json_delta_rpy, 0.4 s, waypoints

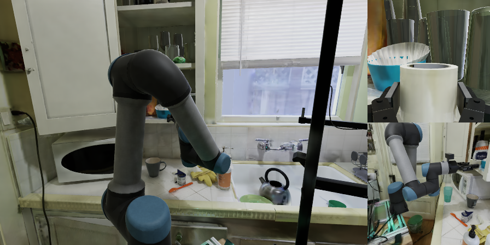R 407 -360 398, 91 -42 7, -41 -91 -4, 54. Camera -412 160 573, 81 -55 -22, -56 -83 -2

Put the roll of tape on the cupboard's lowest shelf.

{"arm": {"position": {"x": 24.9, "y": -16.5, "z": 9.4}, "rotation": {"roll": -3.6, "pitch": -2.4, "yaw": 2.4}, "grip": 0.17}}
